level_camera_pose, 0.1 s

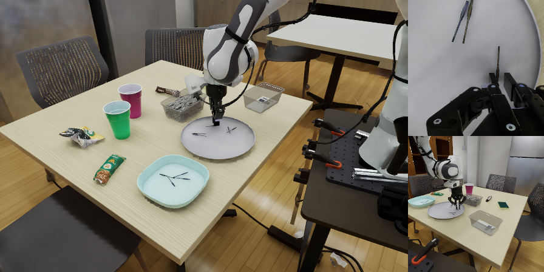R 42 559 888, 1 100 1, -21 -1 98, 16. Camera 583, 0 58 82, 100 1 0
R511640472501600501479499598016

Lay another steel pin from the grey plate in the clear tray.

R508641471500600500479500598015
